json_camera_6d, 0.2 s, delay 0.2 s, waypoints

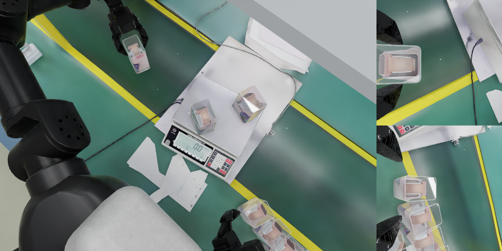R 191 321 776, 57 -12 81, 46 87 -19, 92. L -207 -294 950, 15 50 85, -89 44 -10, 67. Camera 1008, 0 -22 -98
{"right": {"position": [0.191, 0.321, 0.776], "rotation": [0.681, -0.482, -0.552, 0.459, 0.867, -0.191], "gripper": 0.092}, "left": {"position": [-0.207, -0.294, 0.950], "rotation": [0.429, 0.742, -0.515, -0.890, 0.443, -0.104], "gripper": 0.067}}

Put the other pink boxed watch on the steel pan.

{"right": {"position": [0.191, 0.323, 0.777], "rotation": [0.683, -0.481, -0.550, 0.458, 0.868, -0.192], "gripper": 0.092}, "left": {"position": [-0.050, -0.224, 0.855], "rotation": [0.510, 0.695, -0.507, -0.839, 0.531, -0.116], "gripper": 0.040}}
